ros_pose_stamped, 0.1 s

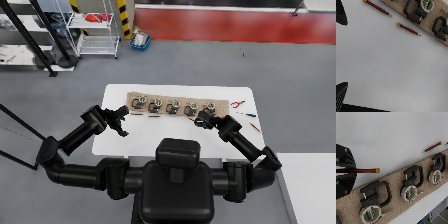R 494 -160 65, 44 47 -76, 88 -40 25, 10. L 399 299 131, 15 -40 -91, -94 -35 -1, 96. Camera -153 37 1304, 50 0 -86, 2 -100 1
right_pose: {position: {x: 0.4935, y: -0.1598, z: 0.0648}, orientation: {x: -0.768, y: -0.541, z: -0.335, w: 0.073}}
right_gripper: {position: 0.0095}
left_pose: {position: {x: 0.3992, y: 0.2988, z: 0.1312}, orientation: {x: 0.801, y: -0.558, z: 0.181, w: 0.121}}
left_gripper: {position: 0.0964}

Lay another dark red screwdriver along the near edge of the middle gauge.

right_pose: {position: {x: 0.4996, y: -0.1392, z: 0.0664}, orientation: {x: -0.754, y: -0.560, z: -0.336, w: 0.078}}
right_gripper: {position: 0.0000}
left_pose: {position: {x: 0.3992, y: 0.2988, z: 0.1312}, orientation: {x: 0.800, y: -0.559, z: 0.181, w: 0.121}}
